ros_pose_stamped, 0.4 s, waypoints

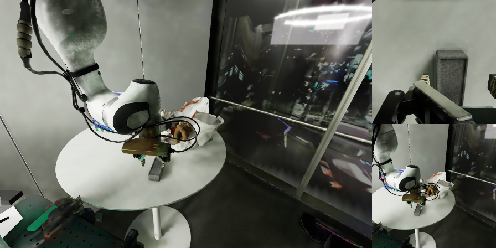R 439 -16 68, 9 4 -99, -31 95 1, 75. Camera 36 -313 500, 83 34 -44, 39 -92 4
pose: {position: {x: 0.4391, y: -0.0155, z: 0.0681}, orientation: {x: -0.157, y: 0.986, z: 0.013, w: 0.048}}
gripper: {position: 0.0752}

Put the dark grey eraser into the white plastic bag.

pose: {position: {x: 0.4526, y: -0.0159, z: 0.0181}, orientation: {x: -0.158, y: 0.986, z: 0.007, w: 0.048}}
gripper: {position: 0.0749}
